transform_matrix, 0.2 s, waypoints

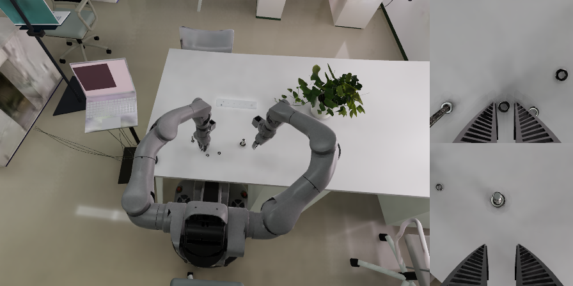R 533 -244 129, 11 8 -99, 65 -76 0, 43. L 544 75 23, -1 0 -100, -60 -80 1, 26. Camera -170 -23 1293, 51 2 -86, 8 -100 3
right matrix: 0.751 0.651 0.107 0.533 0.646 -0.759 0.085 -0.244 0.136 0.005 -0.991 0.129; gripper: 0.043
left matrix: 0.800 -0.600 -0.006 0.544 -0.600 -0.800 -0.002 0.075 -0.003 0.005 -1.000 0.023; gripper: 0.026

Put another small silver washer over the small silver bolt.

right matrix: 0.750 0.652 0.108 0.534 0.647 -0.758 0.086 -0.244 0.138 0.006 -0.990 0.129
left matrix: 0.800 -0.601 -0.004 0.544 -0.601 -0.800 0.001 0.077 -0.004 0.002 -1.000 0.019
